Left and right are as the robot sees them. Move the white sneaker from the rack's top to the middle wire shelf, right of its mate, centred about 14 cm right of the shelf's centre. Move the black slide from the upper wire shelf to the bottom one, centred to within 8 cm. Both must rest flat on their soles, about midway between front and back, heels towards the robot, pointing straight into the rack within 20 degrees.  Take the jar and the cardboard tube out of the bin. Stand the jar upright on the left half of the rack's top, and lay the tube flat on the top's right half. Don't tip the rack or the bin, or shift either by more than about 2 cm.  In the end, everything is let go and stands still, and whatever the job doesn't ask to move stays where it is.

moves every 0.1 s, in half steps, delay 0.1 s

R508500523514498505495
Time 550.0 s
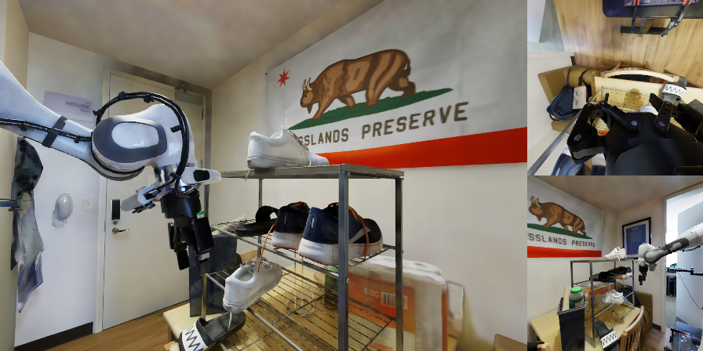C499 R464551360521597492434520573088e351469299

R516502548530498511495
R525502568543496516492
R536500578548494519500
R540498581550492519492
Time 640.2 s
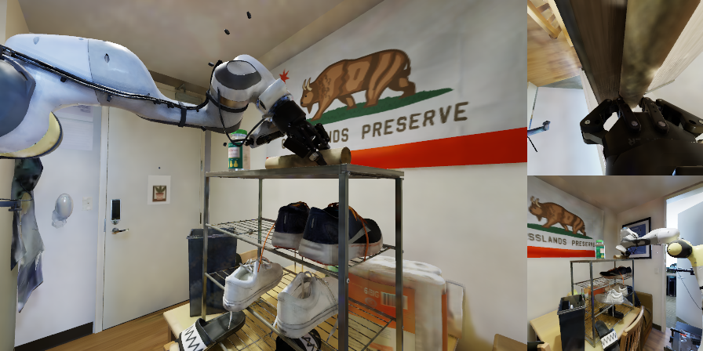C499 R537491373561576478572459556037e397479332

R493514498499502504515
R491516498499502506506
R491518498499502506500
R491518498499502506500
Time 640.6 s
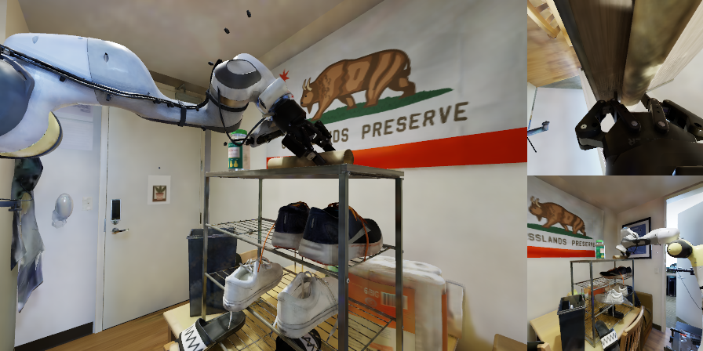C499 R538490373561576478571458556055e397479332

R491518498499502506500
R491518498499502506500
R491518498498502507500
R491518498498502507500
R491518498498502507500
R474496504498502507500
R459474510498502507500
R433450514498502507511
R415426521499502502511
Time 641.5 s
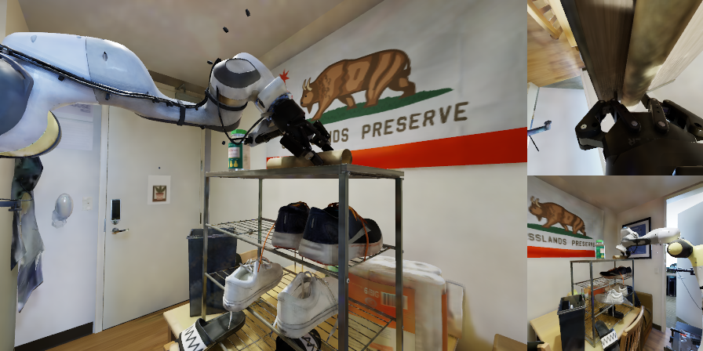C499 R535490373560577477573460556056e396478332

R394398522500500500531
R381382517499502496522
R411402505497502495522
R446430499497502495513
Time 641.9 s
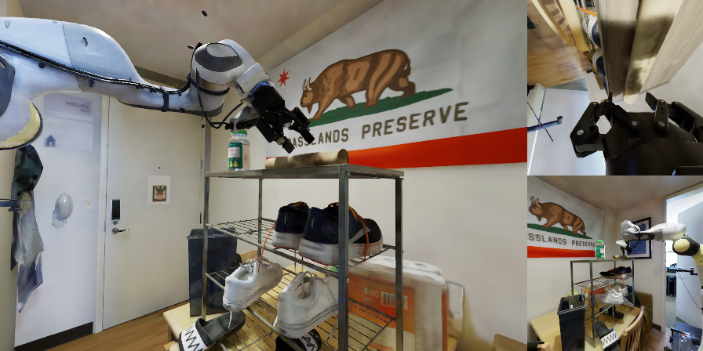C499 R521480376558579479573461556079e391476330

R482460494495504495500
R500478492495504495500
R507484494493504496500
R507482496494504493500
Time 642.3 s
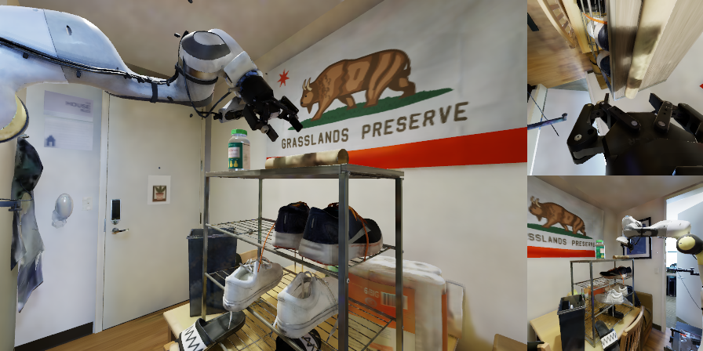C499 R516476376557579479573461556088e388474329

R506482499495502495500
R503484503
R501486504
R501490504
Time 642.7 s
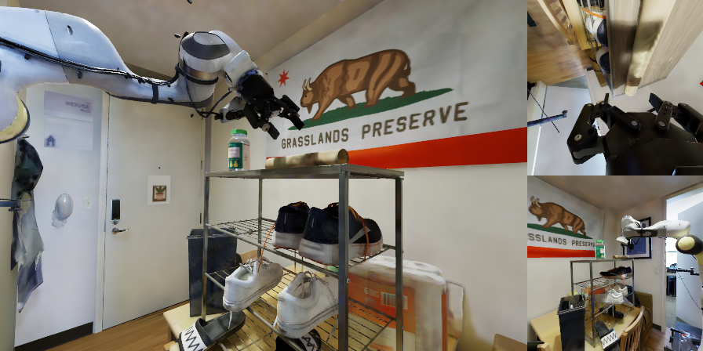C499 R516475375559578477573461556088e388474329

R500494502
hold
hold
hold
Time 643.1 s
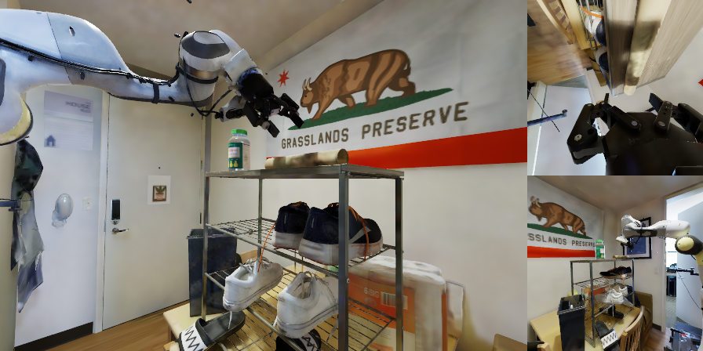C499 R516473376559577477573461556088e389475330

hold
hold
hold
hold
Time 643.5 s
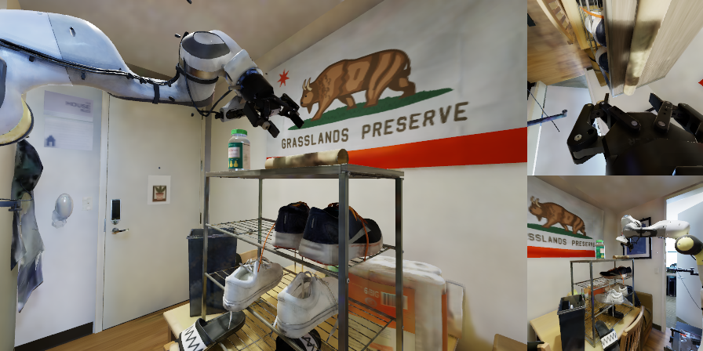C499 R516474376559577477573461556088e389475330

hold
hold
hold
hold
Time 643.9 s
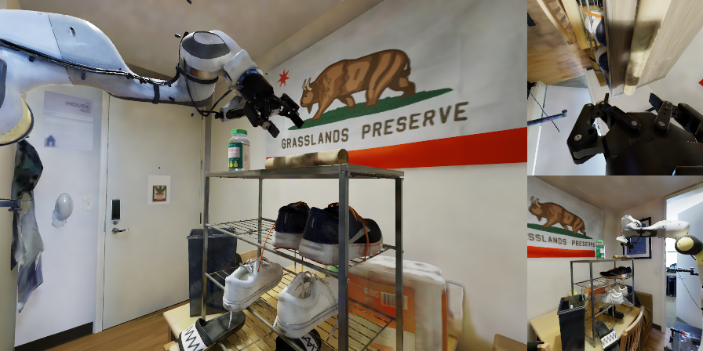C499 R516474376559577477573461556088e389475330

hold
hold
hold
hold
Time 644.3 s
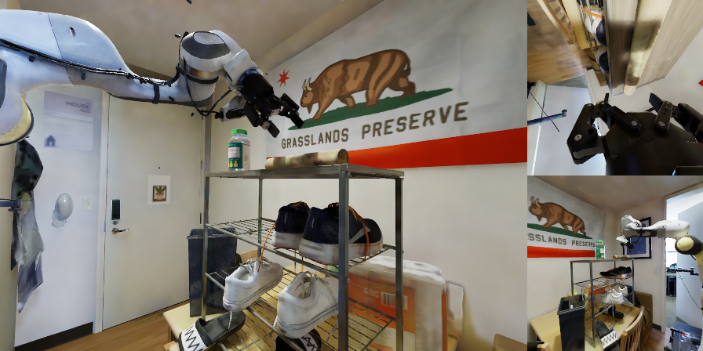C499 R516474376559577477573461556088e389475330

done
